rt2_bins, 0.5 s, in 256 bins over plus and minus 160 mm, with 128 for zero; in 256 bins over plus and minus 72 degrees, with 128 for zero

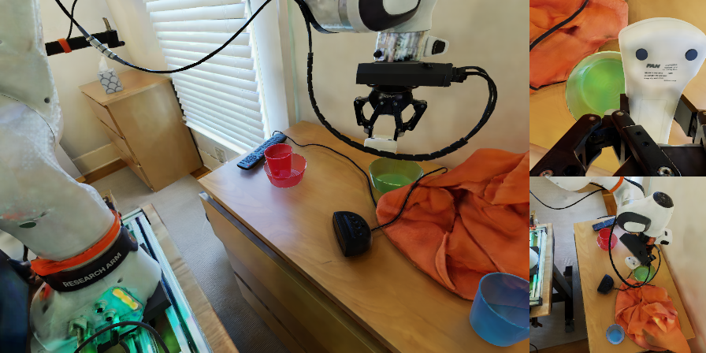R 592 -137 135, -11 -3 -99, -48 88 2, 47. Camera 115 -424 464, 39 69 -61, 80 -58 -15

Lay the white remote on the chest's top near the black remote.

0 101 158 139 132 125 141 235
